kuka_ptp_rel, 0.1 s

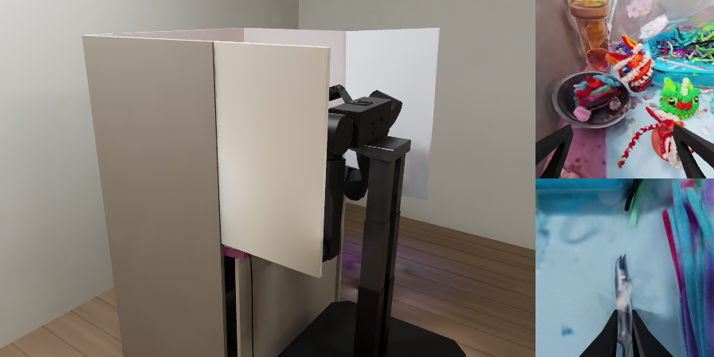R joints -19 10 22 -89 -11 -24 77, 481 -179 13, 45 -2 -89, -6 -100 0, 13. L joints -1 -5 1 113 6 0 -44, 444 222 119, 92 -2 -38, -2 -100 1, 99. Camera -660 1460 798, 55 -76 -34, -81 -58 0

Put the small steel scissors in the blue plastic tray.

R: PTP_REL {A1 0.14, A2 0.11, A3 0.03, A4 -0.66, A5 0.17, A6 -0.05, A7 0.01}
R: GRIP(6.9)
